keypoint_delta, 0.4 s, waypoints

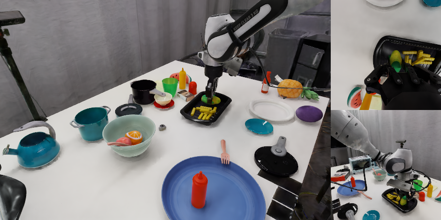R 191 455 801, 1 100 0, -41 1 -91, 42. Camera 487, -1 53 84, 100 3 0

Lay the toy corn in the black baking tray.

R501507499476500466507499538
